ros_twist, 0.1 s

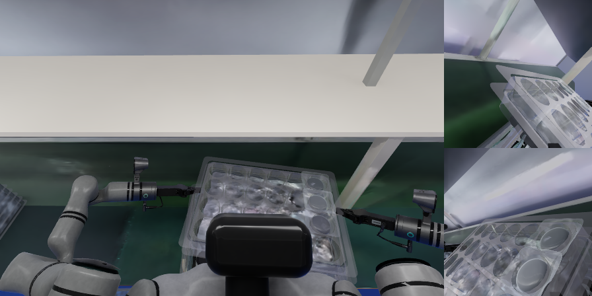R 271 -318 220, 51 74 -43, 50 -67 -56, 0. L 349 123 214, 23 -92 -31, -67 -38 64, 0. Camera -51 31 838, 69 1 -72, 1 -100 -1

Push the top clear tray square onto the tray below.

right_twist: {linear: {x: 0.000, y: 0.000, z: 0.000}, angular: {x: 0.00, y: 0.00, z: 0.00}}
right_gripper: {position: 0.000}
left_twist: {linear: {x: -0.008, y: -0.012, z: -0.003}, angular: {x: 0.00, y: 0.00, z: 0.00}}
left_gripper: {position: 0.000}
